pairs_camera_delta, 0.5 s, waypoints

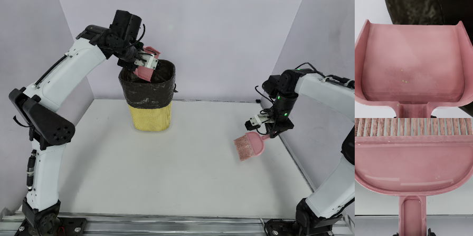R 372 61 672, 9 73 68, -2 -68 73, 21. L -164 -237 671, -1 -19 98, -36 92 17, 26. Camera 655, 2 -76 -65

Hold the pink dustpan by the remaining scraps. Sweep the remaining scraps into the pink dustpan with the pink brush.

R: position x=-47 y=+16 z=-2 rotation rx=+9.2 ry=+15.9 rz=+22.1 grip=-21 | L: position x=+51 y=-11 z=-76 rotation rx=+5.5 ry=+15.3 rz=-25.2 grip=-26
